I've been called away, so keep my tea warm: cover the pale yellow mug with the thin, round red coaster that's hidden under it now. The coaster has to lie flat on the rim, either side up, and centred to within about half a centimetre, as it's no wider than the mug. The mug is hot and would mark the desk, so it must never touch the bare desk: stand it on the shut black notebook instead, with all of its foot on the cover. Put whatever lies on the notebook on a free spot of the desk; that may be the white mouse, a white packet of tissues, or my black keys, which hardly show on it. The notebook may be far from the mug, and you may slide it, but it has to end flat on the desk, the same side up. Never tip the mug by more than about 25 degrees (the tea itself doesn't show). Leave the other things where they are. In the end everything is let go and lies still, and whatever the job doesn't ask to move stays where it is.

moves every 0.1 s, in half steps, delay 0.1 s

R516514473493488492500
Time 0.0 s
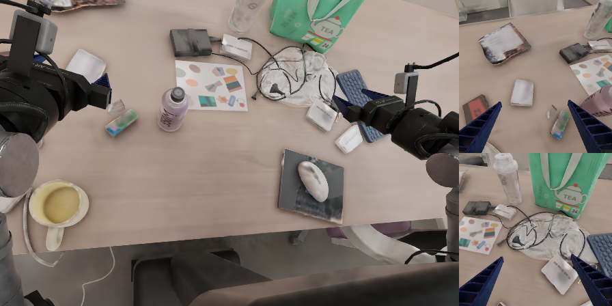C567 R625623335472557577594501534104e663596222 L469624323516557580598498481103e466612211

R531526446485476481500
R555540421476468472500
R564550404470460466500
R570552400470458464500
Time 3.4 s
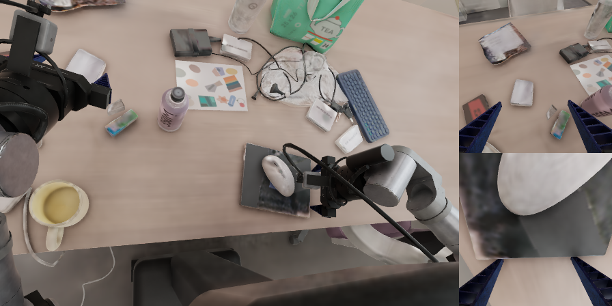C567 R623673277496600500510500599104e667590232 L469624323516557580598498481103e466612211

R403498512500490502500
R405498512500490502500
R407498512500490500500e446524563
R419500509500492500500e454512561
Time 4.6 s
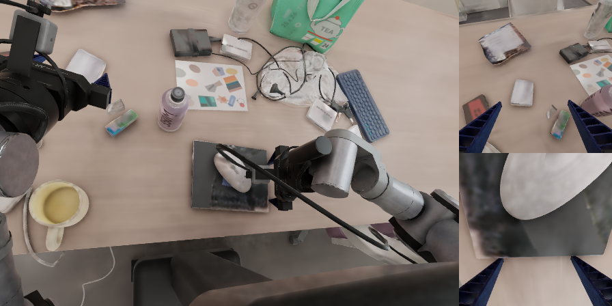C567 R590673281495600500500500600104e648600253 L469624323516557580598498481103e466611211

R506466502 L496508468484490497500
R512432501 L492518433470480496500
R501408508502506500500 L488522403458472495500
R489400509502514500500e500452558 L487528383448466493500
R449432515502538498495e459470572 L486526377446464495500
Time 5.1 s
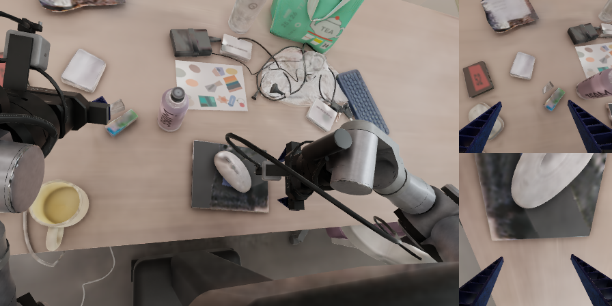C567 R592662280495600499502502600104e649598255 L468628310509573568600492496103e464610210

R423470521502558494495 L487524379446466495500e432446494
R403490514498562496494 L489524379446466495500e391400473
R407492514498562496500e408482562 L482532373444466497500
R417492513498556496495e417480549 L485530385450470495500
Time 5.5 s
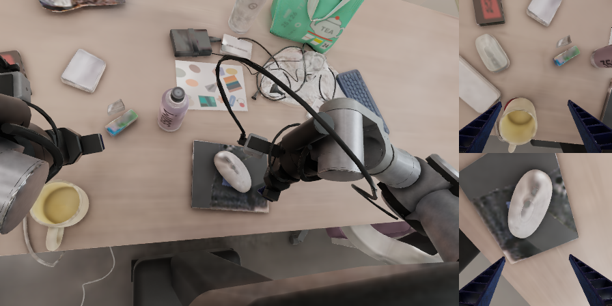C567 R575652283497600500545501589098e634594270 L465635281499595531595491530103e449597208

R427494513500548496500 L486526401456474495500e455428483
R447496511500536496500 L489520427468480496500e469444488
R464498506498524498500 L491514447476486499500
R484498503500512498500e485480517 L498508474488492499500
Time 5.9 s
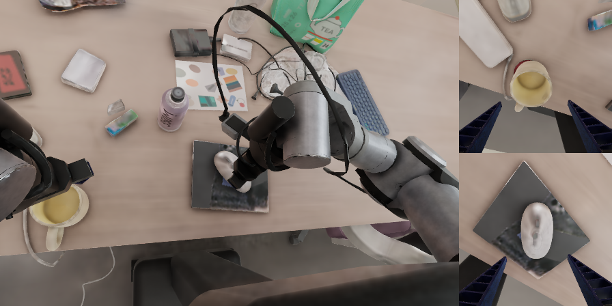C567 R561651285499600500571500570094e620592277 L463639263500600504588499548103e440584205

R494498502e499480516 L499502492e494488498
R502500504 Le494488498
hold
hold
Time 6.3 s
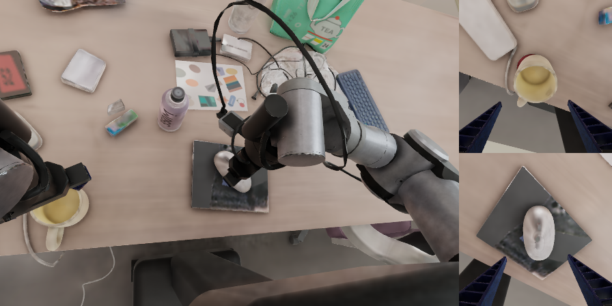C567 R560651286500600500573500568094e618590278 L463640261500600500587500550103e439582205

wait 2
R504524502 L502526502
R510548503 L502552504
R512560499 L500566500e496490494
R508560499e510490505 L500564498e490480495
